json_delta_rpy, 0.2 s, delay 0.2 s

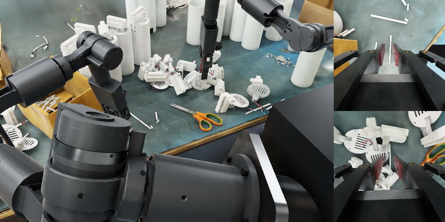R 610 -117 86, 5 -1 -100, -94 34 -5, 30. L 503 252 58, 10 -17 -98, -86 -52 0, 21. Camera -212 421 817, 65 -30 -69, -42 -91 0

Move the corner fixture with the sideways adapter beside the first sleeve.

{"right": {"position": {"x": 0.5, "y": -0.7, "z": -1.2}, "rotation": {"roll": 0.0, "pitch": 0.0, "yaw": 0.4}, "grip": 0.00}, "left": {"grip": 0.25}}
